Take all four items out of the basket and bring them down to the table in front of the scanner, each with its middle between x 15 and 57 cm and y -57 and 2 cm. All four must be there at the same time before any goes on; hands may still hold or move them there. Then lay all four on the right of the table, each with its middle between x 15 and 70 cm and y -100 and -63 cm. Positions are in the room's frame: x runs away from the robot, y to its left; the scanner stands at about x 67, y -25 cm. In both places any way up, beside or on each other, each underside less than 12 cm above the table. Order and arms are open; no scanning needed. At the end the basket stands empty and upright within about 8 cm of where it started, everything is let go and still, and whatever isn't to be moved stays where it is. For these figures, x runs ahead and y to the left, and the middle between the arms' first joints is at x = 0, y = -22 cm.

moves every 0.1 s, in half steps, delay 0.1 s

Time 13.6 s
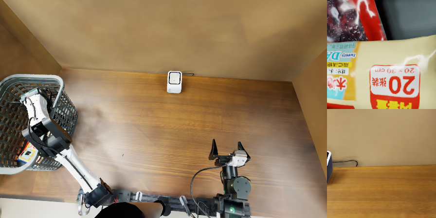C562 R568674305509497600600504491106 L350708328467588466539545580107

L487504487
L489504489
L489504489
L489504489
L491504489
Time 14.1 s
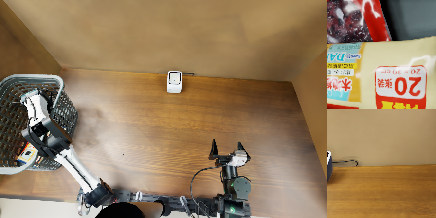C562 R568674305509497600600504491106 L349708327465587466539546580107

L493504491
L495502494
L498500496
hold
hold
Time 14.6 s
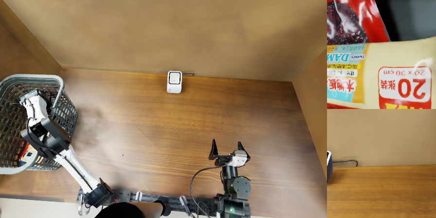C562 R568674305509497600600504491106 L349708326465587466538547580107

L500492504500500500471
L503484510502500500471
L498460504506500497463
L496438498510500497476
L492416477512500495471
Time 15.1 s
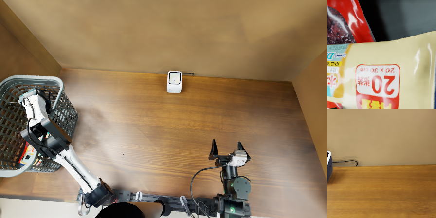C562 R568674305509497600600504491106 L348704327465588468539545581057

L488406459517498492481
L481394434523498488473
L476398420529498485482
L482406423528502481468
L490430439532506475475
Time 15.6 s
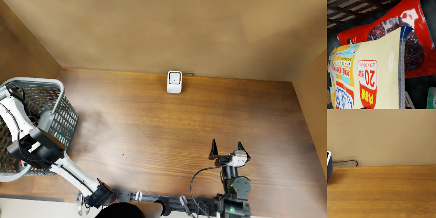C562 R568674305509497600600504491106 L342679311466591478534534588021

L499426474544514480480
L506404499557518490481
L526388520568520499482
L542378536579520506482
L553386547579522508490
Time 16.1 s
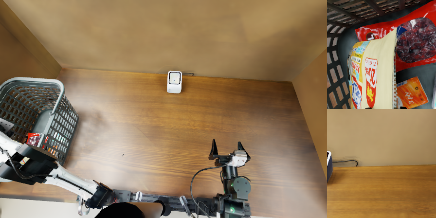C562 R568674305509497600600504491106 L341662304469595509537503593019

L559408546575522503490
L542450542550520495490
L528478537531516491490
L518494536519514492490
L513498529514510495490
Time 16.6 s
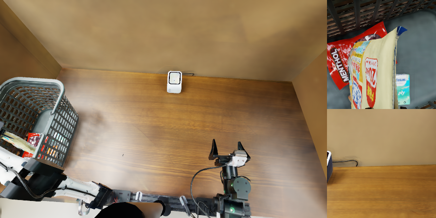C562 R568674305509497600600504491106 L347651306467588535542480588019

L511496525512508495490
L508490523512508497490
L506490522510506499490
L502490518508506501490
L499492512504504502490
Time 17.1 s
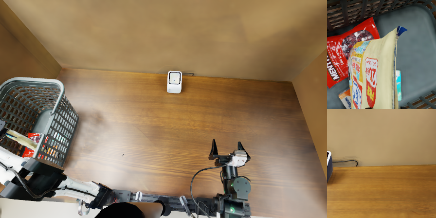C562 R568674305509497600600504491106 L348652308471587539544476587019

L501492508
L498494504
hold
L498504500
L500504500
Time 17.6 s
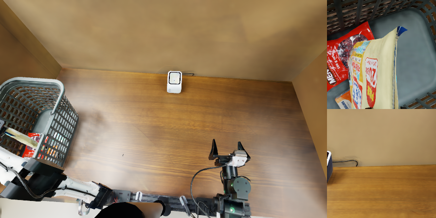C562 R568674305509497600600504491106 L348650309470586541545475586019

L500504500
L498506500
L498506500
L500506500
L500506498
L500504500
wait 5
L509470505518496496490
L515438511535494492490
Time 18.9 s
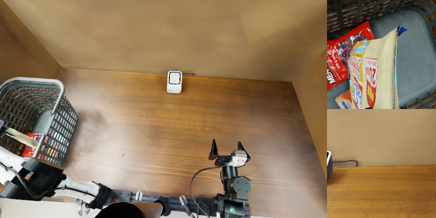C562 R568674305509497600600504491106 L348650309471586541545475586019

L528392523561492488490
L537360529579490486490
L551338531585492490490
L561320532586494498490
L575300529574498519490
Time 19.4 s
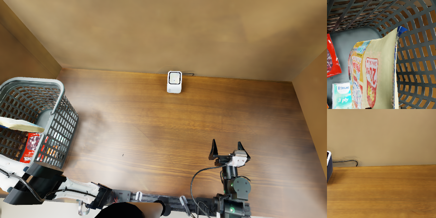C562 R568674305509497600600504491106 L349630314468565569538442572019

L587296524560498534490
R478486506499490488500 L610326531544496536490
R457470514498478478500 L627354546533494533490
R434448521496466464500 L642418556516490502490
R420428524499456454500 L638470557499484474490
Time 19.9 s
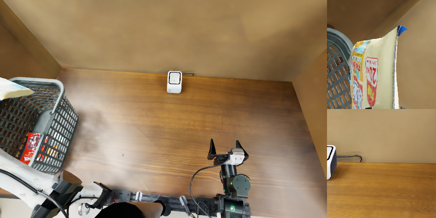C562 R563674307501501600600497499106 L373596325458533584555435553019

R408424529505452449500 L625516550492480461490
R401426532509450447500 L611534545494474464490
R395434532513448446500 L607560526498484462490
R395434534517448446500 L611580507504494457490
R393442535519448448500 L616580491512504459490
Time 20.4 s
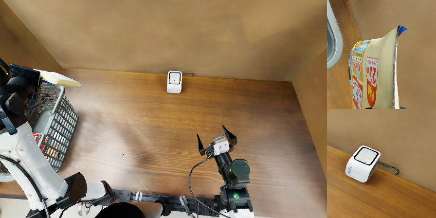C562 R544662315469506595589467532106 L404608337472551581538428558019

R391446535521448450500 L627576483518512458490
R387452531526448453500 L633586481516516458490
R386456529528448457500 L633596483514518456490
R384464525530452461500 L633604487510520457490
R384472523529454465500 L631606487510520455490
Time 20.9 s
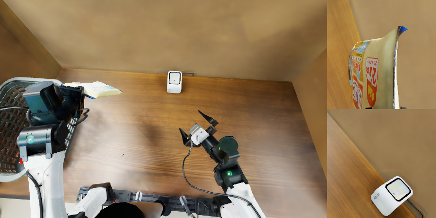C562 R522658323441512580561442554106 L433627336498547588528416545019

R383476520533452467500 L625600488508518457490
R385478519535450468500 L617596486506516459490
R397482514533456473500 L585574488505510465490
R406484507532460477500 L559558488503504474490
R440482502525474486500 L525528491504498481490
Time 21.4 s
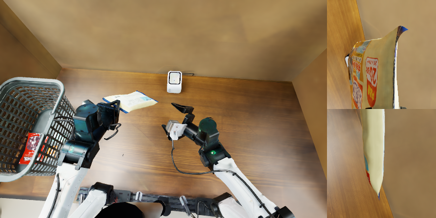C562 R501659328422515561531425558106 L458646334523542588516409539019

R468480497518484494500 L505508493505494487490
R486478497512492499500 L494496497505492491490
R488478497508494501500 L494492497505494493490
R488480499508494501500 L496494496506496495490
R490480499506496501500 L496494496506496495490
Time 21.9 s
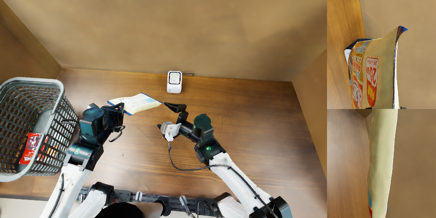C562 R498658328419515557525421556106 L459647334523540589513409538019

R492486499 L498496498
R494492499 L498500498
R498496500
hold
hold
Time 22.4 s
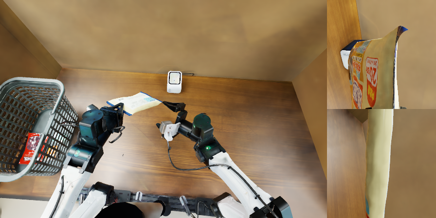C562 R497656328419513557525420554106 L459647334522539589511408537019

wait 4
R474506519
R447512537
R429518551500500498500
R431520555
R439514552
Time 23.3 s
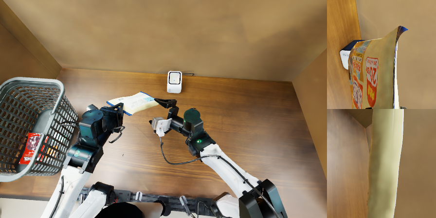C562 R486659335417514553522420555106 L459647334522538590511408537019

R446510547500506500500
R452508545500506500500
R456508543500506502500
R473504529500506502464
R489504515498506500464
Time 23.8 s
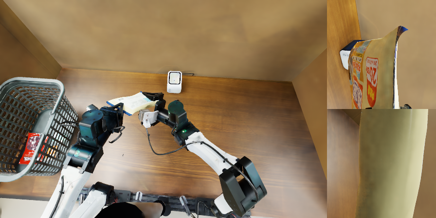C562 R474661343417514553522419555087 L459647334522538590511408537018

R501500506498506500483
R503500506
R502502504
R502504504
R502502502498504500460
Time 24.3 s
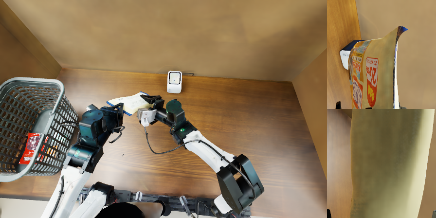C562 R474660343417513555523419554071 L459647334522538590511408537018

R502502502498502500460
R500502500498502500460
R502502500500500500468
R500504498500498500475
R500504496502498500476
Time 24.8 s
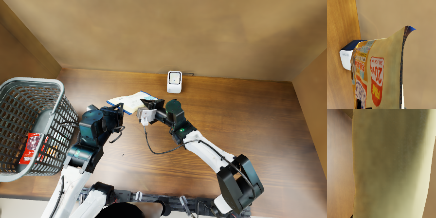C562 R475660344418513556525420555024 L459647334522538590510408537018

R500504496502498498477
R500506498500498498477
R500504498
R500504498
R500504498
R500504498
R500504498
R500504498
R500504498
R500504498
R500504498
R500504498
R500504498
R500504498
R500504498
L500498500500502502540
L500498500500502502540
L500498502500500500534
R500482504503504508490 L500506502498498496508
R502480504501504508490 L500508502
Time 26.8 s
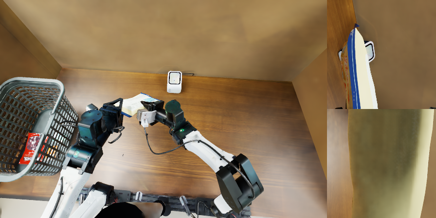C562 R474663343418516554520419555023 L459646334522537590513407535063

R503482506501504506490 L500510502496498496500
R502484504499504506490 L500510502496498496500
R500484504501504506490 L500510502
R500484504 L489496469496498498517
R500488504 L480482438496500498517
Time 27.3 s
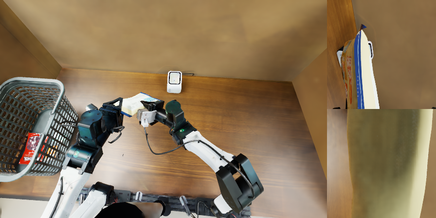C562 R474662343418514555523420555023 L458647333522538590511408537072

R500492502 L437462432485492512519
R500492502 L402442447476484522511
R532500503503508490490 L367444475466480538513
R563510506504514480490 L354458490454482545509
R611522509507526465490 L345478495449484549512
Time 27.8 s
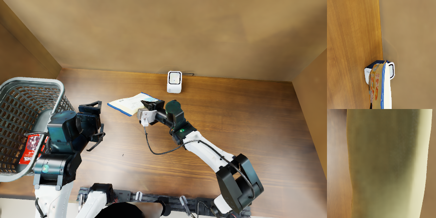C562 R476665343420520556521421557023 L435637320501561579514421560098

R648520516514534454490 L343484493449488549508
R669522522517538448490 L337492482449490549505
R673526521518538442490 L330496472448488547500
R673536519518538438490 L325506461446486547500
R673544517516540436490 L323514455442484544500
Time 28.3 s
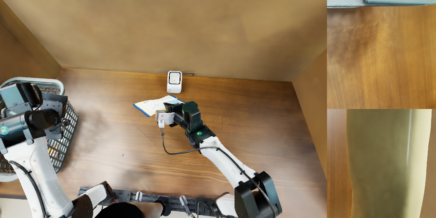C562 R508672346445539574508414551023 L401636318473582550517453586106

R671552517512540437490 L326520449440484540500
R671560517510540439490 L328522447441482538500
R669568518506538455490 L360520449449486531500
R664574516503536472490 L391516452456490526500
R657582519500534484490 L436506466470496517500
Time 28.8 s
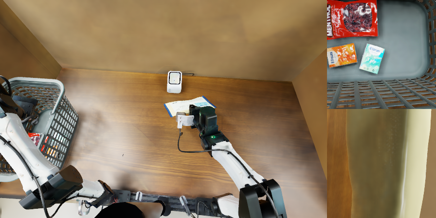C562 R542682351481545587496411545023 L371640311452586520512484598106

R646604518493532489490 L465500475479498512500
R636622513487530491490 L482500484487500507500
R632622509487530493490 L488502485490500505500
R603604506489524495490 L491504487490500503500
R580592500492520497490 L493506487492498503500
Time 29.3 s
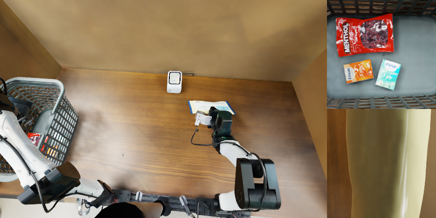C562 R570700357504545589504411545023 L368639310448584515512490599106

R546580494492510497490 L493504489492498503500
R525574489492504497490 L495506492
R513556487492500497490 L498506496
R511540487492500497490 L500508498
R511524487494500497490 L502508500
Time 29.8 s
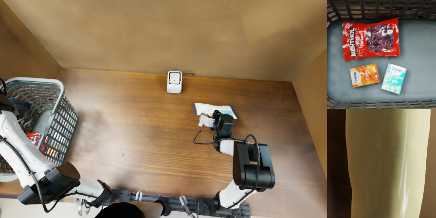C562 R575710357508546589506411545023 L367639308446583513512493599106

R509520489494500497490 L502508500
R509520489494500497490 L502506500
R509520489494500497490 L502504500
R507520489494500499490
R505516491
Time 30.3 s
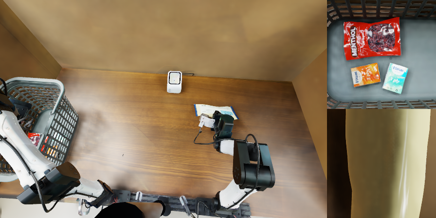C562 R576711356509547588505412546023 L367640308447584512512493599106

R502508496
hold
hold
hold
L489528509497502490493
L479556514494504482493
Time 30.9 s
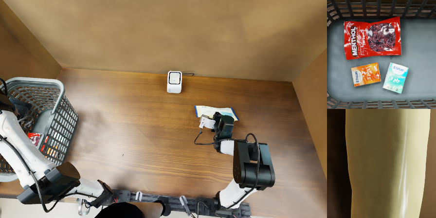C562 R576712356509547588505412547023 L366640308447584511511494599103

L464596526489508471483
L460620538490512463486
L464634544490516459480
L472638547492518457486
L491638547494526458493
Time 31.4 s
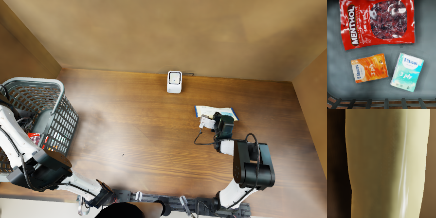C562 R576712356509547588505412547023 L358666312470595501514504599074

L503638548498532460500
L518632542498534462500
L526628542500534464500
L526602536501530470500
L523580532504524476500
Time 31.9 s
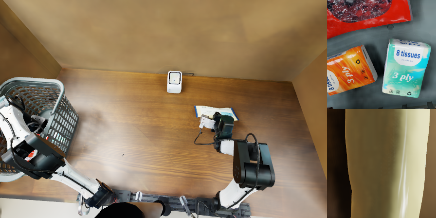C562 R576712356509547588505412547023 L360695317495600497532505595073

L517542526507516485500
L510516523507510493500
L506502520508506497500
L504502518508504499500
L504502518508504499500
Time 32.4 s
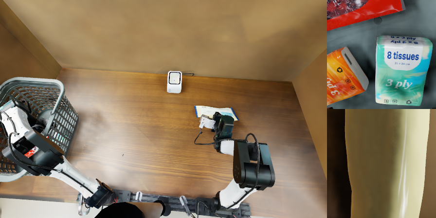C562 R576712356509548588505412547023 L361700318500600496537503593073

L504500516508504497500
L503498512506504497500
L503498510
L501498508
L499498506
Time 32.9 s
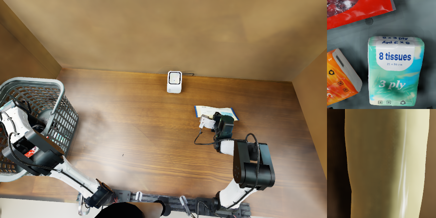C562 R576712356509548588505412547023 L362700320502600499538500592073

L498498504
L498498504
L498498504
L498498502
L498498502
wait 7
L493512507
L487524511
L485536514498502500500
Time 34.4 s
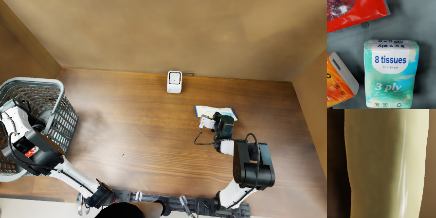C562 R576712356509547588505412547023 L360701322501600501539499592073

L489540511
L491536509
L494534505
L496532500
L501538494
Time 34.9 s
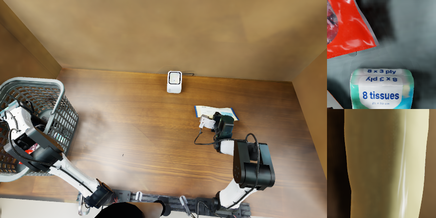C562 R576712356509547588505412547023 L357708325499600502539499592073

L509544489495502494500
L513550485493502493500
L514548483493502493500
L514546483493500495500
L514534483493500495500
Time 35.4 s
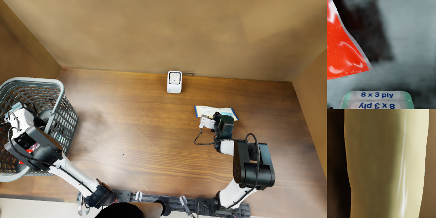C562 R576712356509547588505412547023 L357714325499600502540498592073

L514526483493500495500
L513518485493500495500
L513516485495500494500
L511516485495500494500
L511516485493500495500
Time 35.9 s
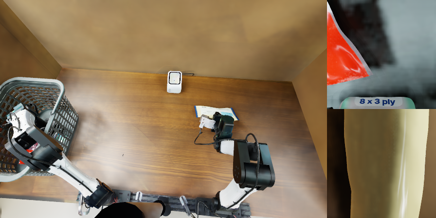C562 R576712356509547588505412547023 L357715325500600502540499591073

L509512489496500496500
L507508491
L503504494
hold
hold
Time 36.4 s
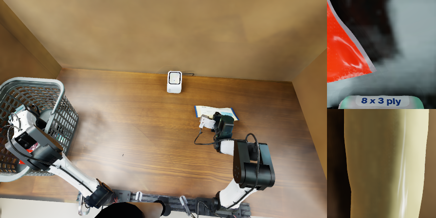C562 R576712356509547588505412547023 L359717324501600500541499591073

hold
L498500498500498500460
L498500498500498500460
L500500498500498500460
L500500498500500500460
L500500498500500500460
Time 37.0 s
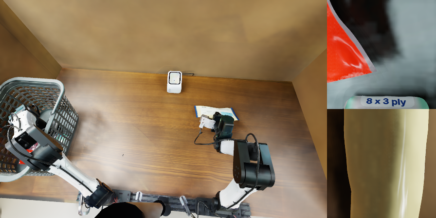C562 R576712356509547588505412547023 L359717324501600500541499591049

L500500500500500500460
L496464504
L491428507
L475372516510504515490
L462336524521510532490
